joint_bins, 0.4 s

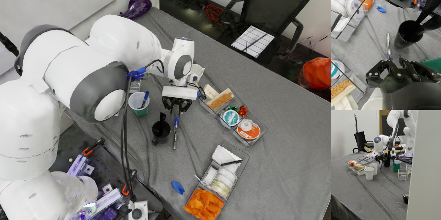R joints -5 34 4 -108 -20 115 -20, 509 -77 81, -43 -27 -86, -50 86 -2, 30. Camera 182 -291 894, 35 29 -89, 64 -77 0

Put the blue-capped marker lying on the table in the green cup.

131 139 128 136 124 123 122 93
